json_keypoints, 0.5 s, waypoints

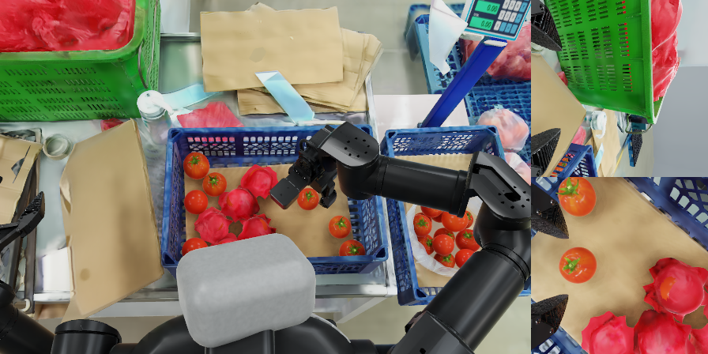R 417 -149 316, 1 1 -100, 71 70 1, 71. L 377 455 509, 90 -34 -26, -35 -94 1, 92. Camera 12 -26 1397, 38 -1 -92, -2 -100 1
{"right": {"points": [415.4, -150.0, 436.3, 384.6, -181.0, 315.7, 449.4, -117.5, 317.0]}, "left": {"points": [268.1, 496.0, 540.0, 356.7, 402.1, 509.9, 396.4, 507.2, 508.8]}}

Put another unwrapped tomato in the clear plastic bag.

{"right": {"points": [414.8, -150.4, 402.9, 385.3, -179.8, 282.5, 446.6, -119.9, 283.4]}}
